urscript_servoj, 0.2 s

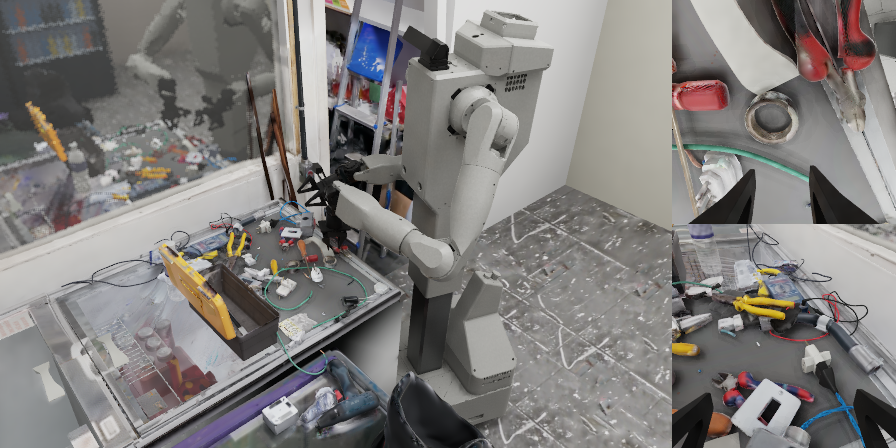R joints 30 -3 -2 126 -3 -26 1, 451 -239 148, 94 1 -34, 1 -100 0, 89. L joints 33 28 -65 -107 -58 54 99, 418 -9 75, 3 0 -100, -98 18 -3, 34. Camera 976 1559 1307, -28 -78 -56, -94 34 0
servoj([0.5295, -0.0532, -0.0384, 2.2029, -0.0578, -0.4513, 0.0115]) # right
rq_move(2) # right
servoj([0.5741, 0.4918, -1.1293, -1.8652, -1.0061, 0.9428, 1.7219]) # left
rq_move(158) # left

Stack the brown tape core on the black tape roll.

servoj([0.5327, -0.0541, -0.0405, 2.1998, -0.0591, -0.4452, 0.0132]) # right
servoj([0.5380, 0.4772, -1.1293, -1.8389, -1.0016, 0.9278, 1.7029]) # left
rq_move(159) # left
